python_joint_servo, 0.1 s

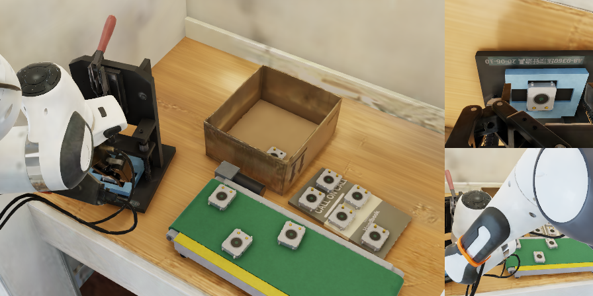R joints 9 25 9 -130 -22 170 20, 559 216 71, 26 10 -96, -32 95 1, 81. Camera 149 -369 899, 54 40 -74, 59 -81 0
arm.servo_j([0.161, 0.437, 0.157, -2.272, -0.382, 2.972, 0.352])
arm.gripper.move(0.081)

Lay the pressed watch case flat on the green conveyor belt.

arm.servo_j([0.204, 0.443, 0.118, -2.244, -0.405, 2.972, 0.387])
arm.gripper.move(0.082)
